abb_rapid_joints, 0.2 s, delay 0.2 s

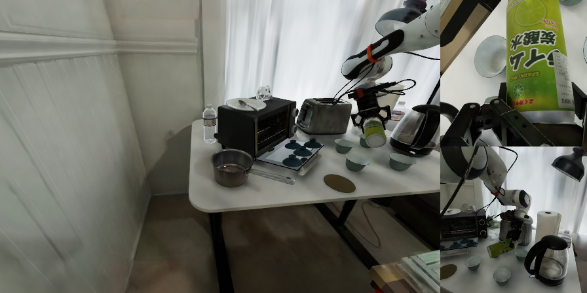R joints -6 50 -8 -72 2 79 39, 531 -118 113, -68 10 -72, 61 63 -48, 65. Camera -75 690 433, 86 -16 -48, -17 -98 1
MoveAbsJ [-6.2,50.1,-7.9,-71.6,2.3,79.2,39.4], vmax, fine, tool0;
g_MoveTo 64.5;

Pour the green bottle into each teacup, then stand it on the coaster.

MoveAbsJ [1.0,34.4,-11.8,-99.6,-4.6,107.8,50.0], vmax, fine, tool0;
g_MoveTo 24.9;
